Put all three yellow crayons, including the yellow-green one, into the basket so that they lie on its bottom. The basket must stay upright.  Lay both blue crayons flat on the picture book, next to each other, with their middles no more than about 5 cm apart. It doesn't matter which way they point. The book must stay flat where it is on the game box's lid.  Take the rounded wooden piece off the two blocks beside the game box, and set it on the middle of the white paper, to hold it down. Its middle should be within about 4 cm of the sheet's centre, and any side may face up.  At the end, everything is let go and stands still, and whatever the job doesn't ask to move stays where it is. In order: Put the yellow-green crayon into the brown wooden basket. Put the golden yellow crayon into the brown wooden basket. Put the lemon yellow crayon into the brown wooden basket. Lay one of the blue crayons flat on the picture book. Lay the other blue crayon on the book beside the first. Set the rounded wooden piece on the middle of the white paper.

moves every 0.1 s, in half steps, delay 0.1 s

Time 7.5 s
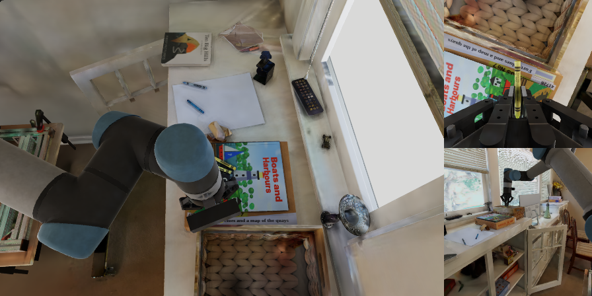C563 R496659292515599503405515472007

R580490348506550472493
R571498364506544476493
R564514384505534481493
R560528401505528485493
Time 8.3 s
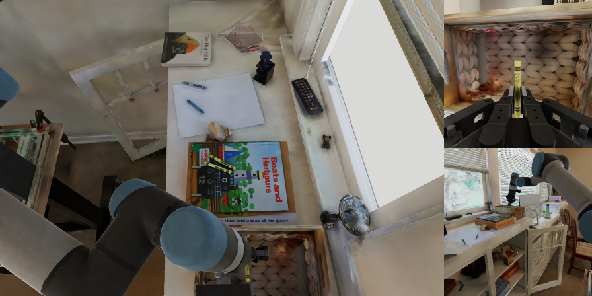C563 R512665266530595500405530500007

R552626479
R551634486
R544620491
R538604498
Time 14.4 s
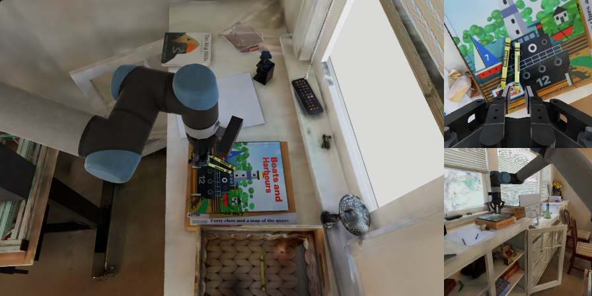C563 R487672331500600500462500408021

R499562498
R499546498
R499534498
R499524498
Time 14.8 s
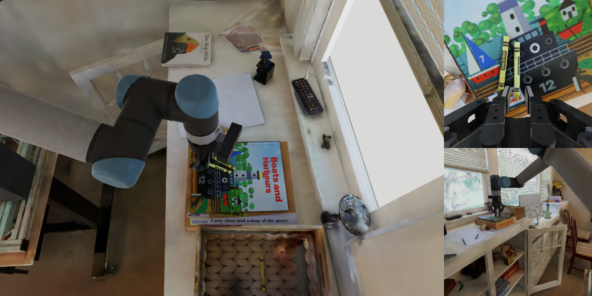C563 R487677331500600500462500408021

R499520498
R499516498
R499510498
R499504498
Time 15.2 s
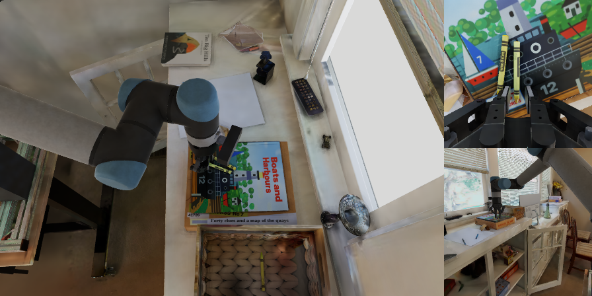C563 R487680331500600500462500408021

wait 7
R501496502
R501496502
R501496502
R501496502
R501496502
hold
hold
hold
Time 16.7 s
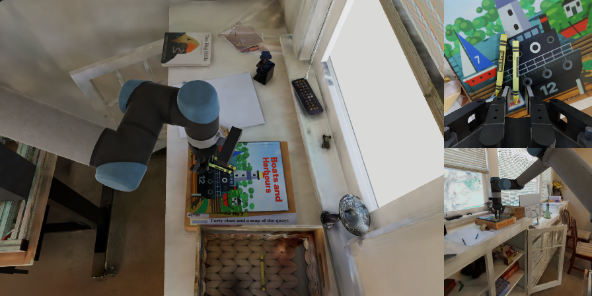C563 R486680331499600500462500408021

hold
R500500500499500498479
R500500500500500500479
R500502500500500500479
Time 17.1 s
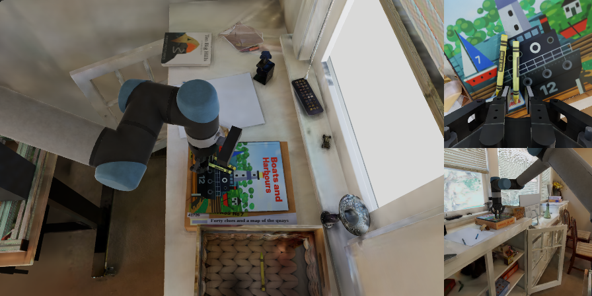C563 R487680331500600500462500408021

hold
R500502500500500500493
R500502500500500500493
R500486500500500500493
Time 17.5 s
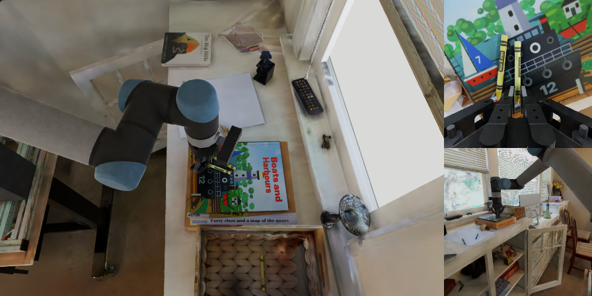C563 R487680331500600500462500408007

R501470497
R505444485502508499493
R512422470501516497493
R521410440502532495493
R530406413503546492493
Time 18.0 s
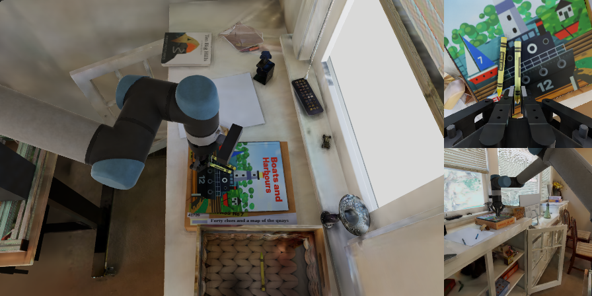C563 R487673329500600500458500409007

R543410380506566489493
R551416353509584486493
R559428328510602483493
R565446311512614482493
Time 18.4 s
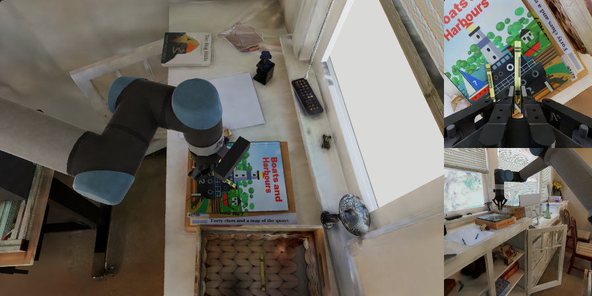C563 R493662315506600502434505425007

R566464302514618481493
R568478297514618481493
R560492310513604484493
R556500327512590487493
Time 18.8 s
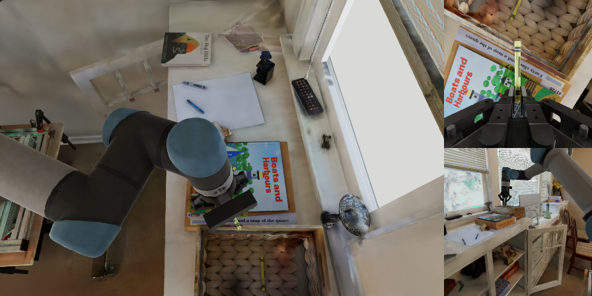C563 R501657292515599502408515465007

R551518351509572490493
R545534370508558493493
R542560395505542496493
R541582413503528497493
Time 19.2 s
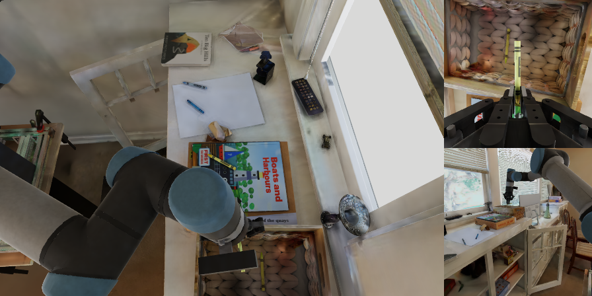C563 R507658275520598500402520493007

R539612435502516499493
R539634452502508499493
R537648468
R535656480
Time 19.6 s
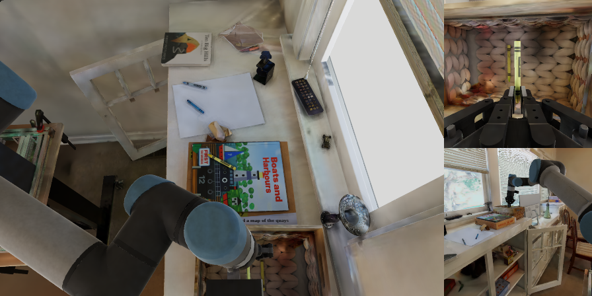C563 R512670268521598500402521500007

R527640487
R522622491
R517598495
R514578497
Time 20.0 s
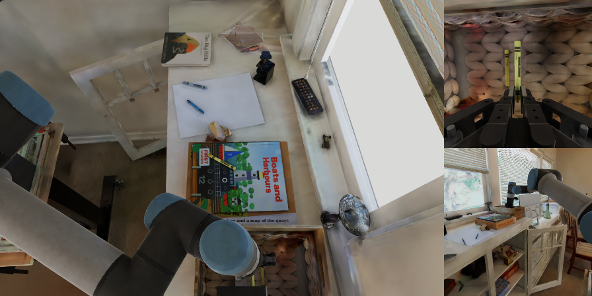C563 R515685266521598500402521500007

R508556499
R506538500
R502526499
R502518499
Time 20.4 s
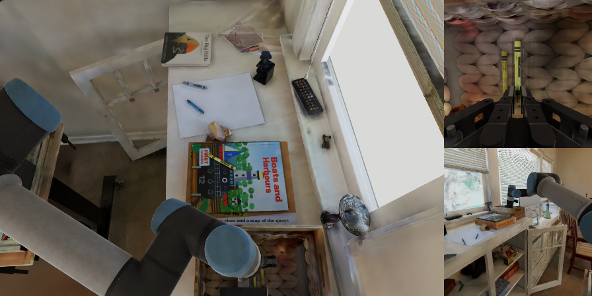C563 R516691266521598500402521500007

R500514500
R500512500
R500510500
R500508500
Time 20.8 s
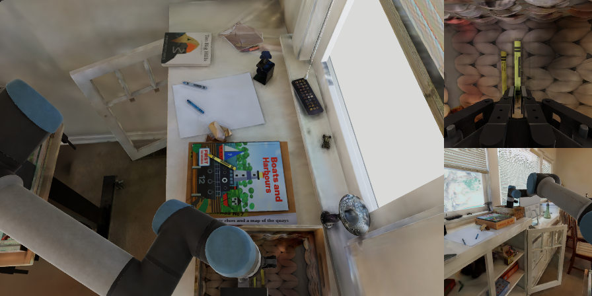C563 R516692266521598500402521500007

R500504500
hold
hold
hold
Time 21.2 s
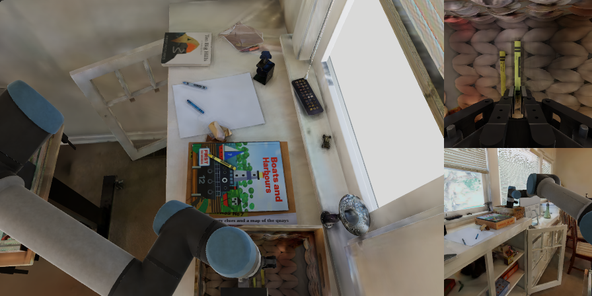C563 R516693266521598500402521500007

R500498500500500500516
R500498500500500500516
R497482499500500500516
R494466500500500500516
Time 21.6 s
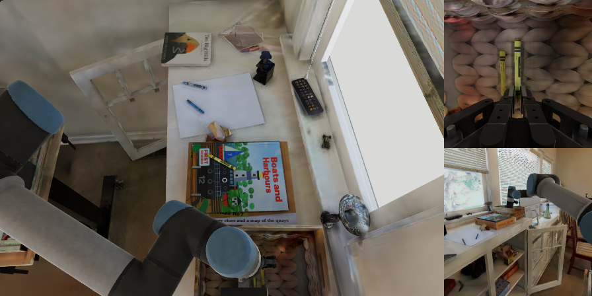C563 R516693266521598500402521500016

R485428500500500500506
R478388500
R471360498
R467344498
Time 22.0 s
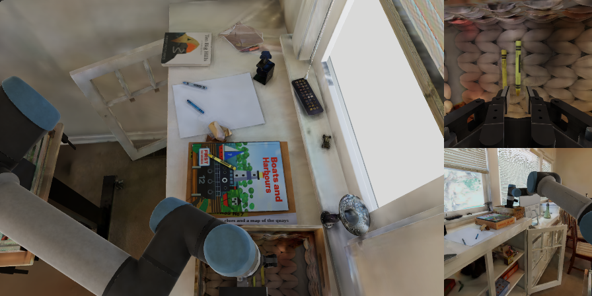C563 R515685267521598500402521500023

R464348508498498501500
R464356517498494501500
R465378537497484503500
R466396556497476503500
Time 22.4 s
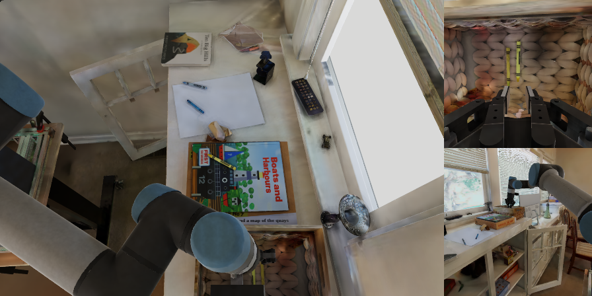C563 R511668268520598500402520499023

R466424589496462506500
R468446614495452509500
R465468650492432512500
R461484677491416514500
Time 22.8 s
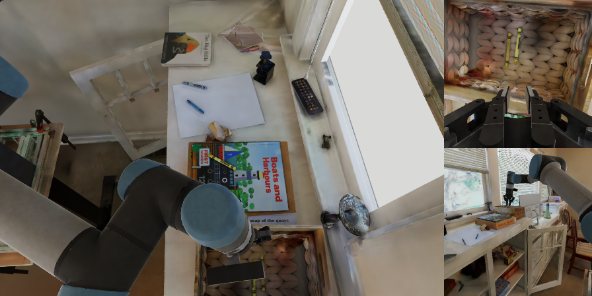C563 R508661279517599502403517482023

R458498697490402517500
R454508710488392520500
R455516712488394520500
R454520710488396520500
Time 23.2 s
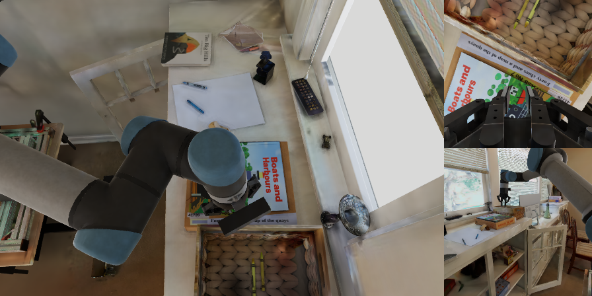C563 R503662302509600503417509444023

R459520689491414516500
R463518667493428514500
R470512630495448509500
R477508599496464506500
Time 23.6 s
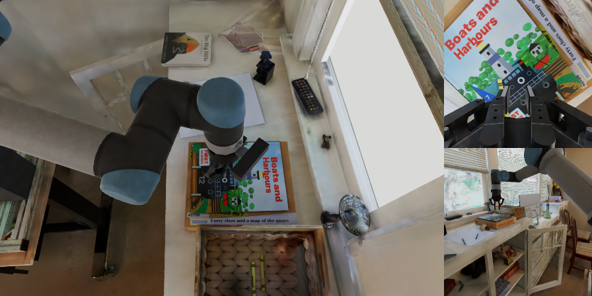C563 R499665325501600501441502419023

R483500565497478503500
R490496539498488501500
R494492522498494501500
R496490510
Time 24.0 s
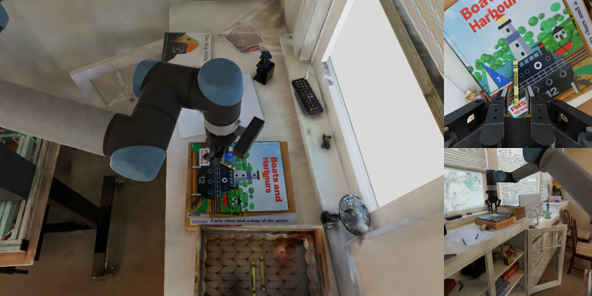C563 R497667332499600500449500414023

R498490505
R497490503
R498490501
R498492501
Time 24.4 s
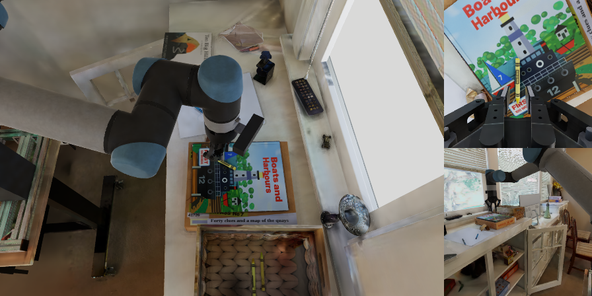C563 R497666333499600500449500414023

R498496501
hold
hold
hold
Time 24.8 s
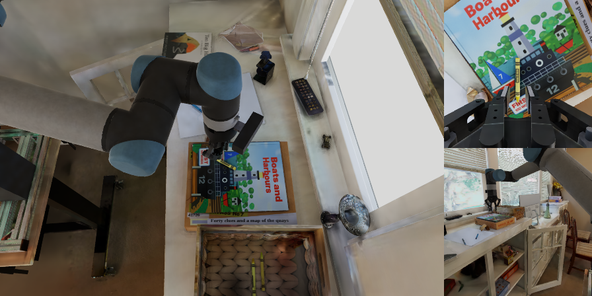C563 R497665333499600500449499414023

R500514500
R500526500
R500550500
R500570500
R500578500
R498582501
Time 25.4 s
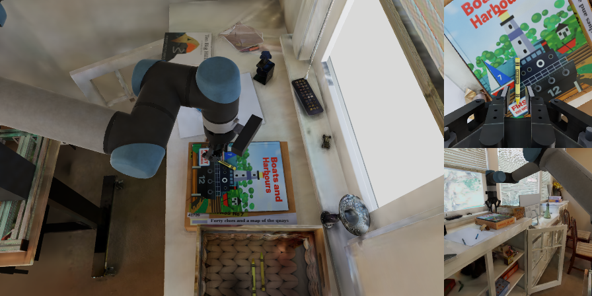C563 R497670333500600500449500414023

R498572501
R498564501
R500548500
R500536500
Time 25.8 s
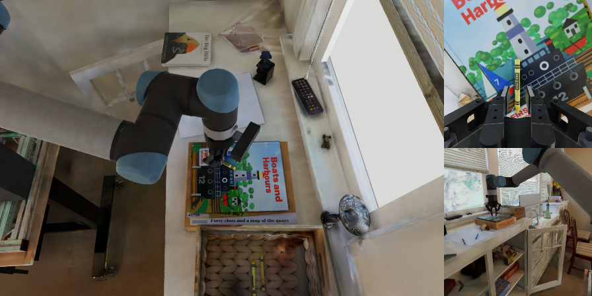C563 R496676333500600499449500414023

R500526500
R500522500
R500518500
R500518500
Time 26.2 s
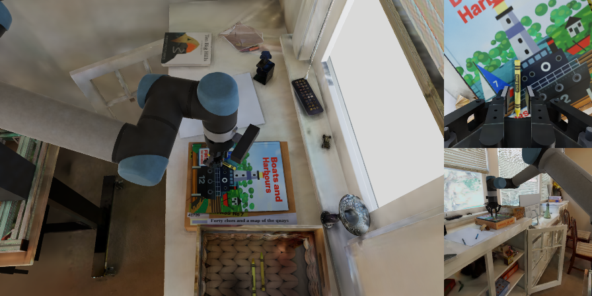C563 R496678333500600499449500414023

R500516500
R500512500
R500506500
hold
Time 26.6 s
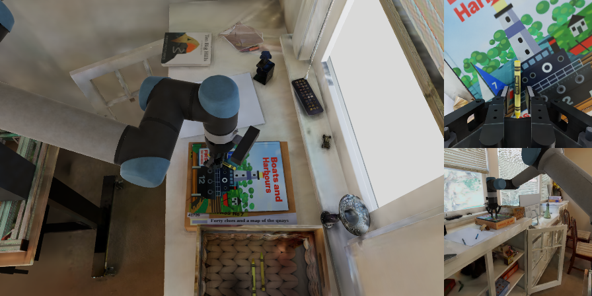C563 R496680333499600500449499414023

hold
hold
hold
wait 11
R500496500499498498477
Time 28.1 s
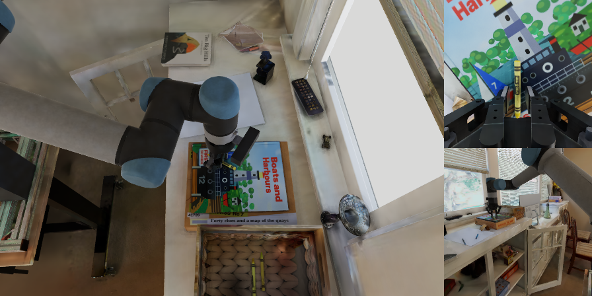C563 R496680333499600500449499414023

R500498500499498498477
R500498500500498500477
hold
R500502500500500500491
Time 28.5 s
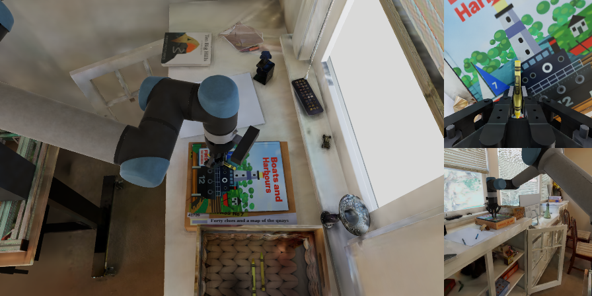C563 R496679333500600500450500413007

R500502500500500500493
R500502500500500500493
R499486498500500500493
R499472498
R502446482502508499493
R505424468501514497493
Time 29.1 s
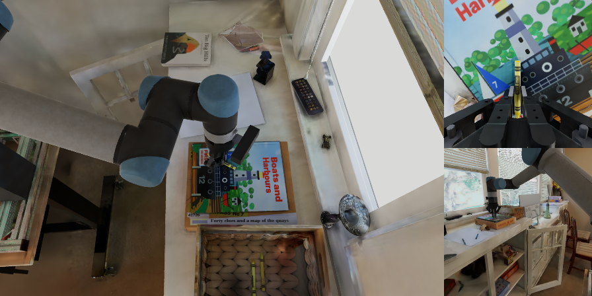C563 R496678333500600500450500413007

R508414439502528495493
R511408414504538494493
R514412378505556491493
R518416351506572489493
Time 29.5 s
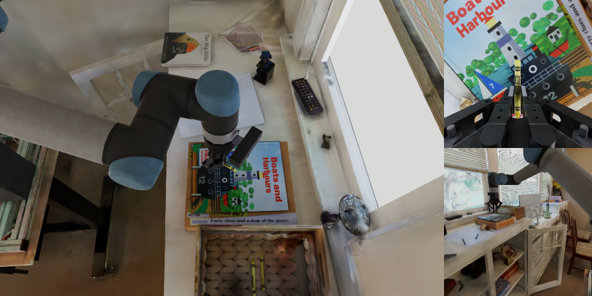C563 R497668325502600501440502420007

R522428321507588486493
R523438304509600484493
R524456290509604484493
R526474283511608485493
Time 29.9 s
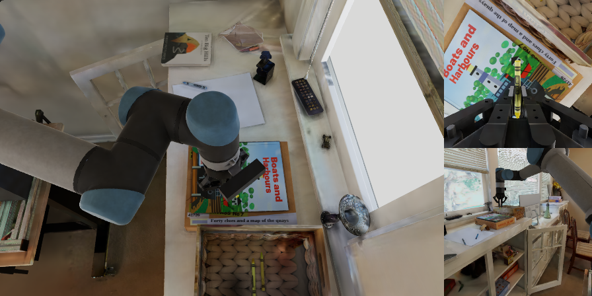C563 R500659304508600502416508447007

R523490293509596486493
R522500306508586488493
R520518333507568491493
R520532356506554493493
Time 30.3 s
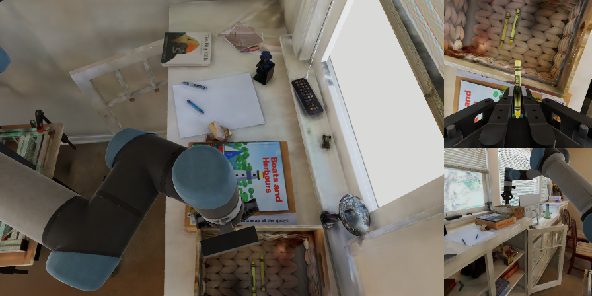C563 R503656280515599501402515484007

R520558387505538496493
R521578408503524497493
R523608433502514499493
R526632451502508499493
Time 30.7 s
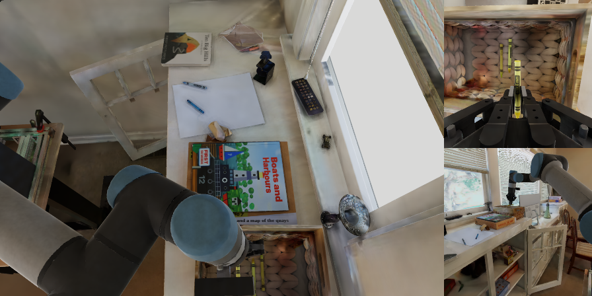C563 R506662267517598500402517498007

R526650468
R527660481
R523646489
R519630493
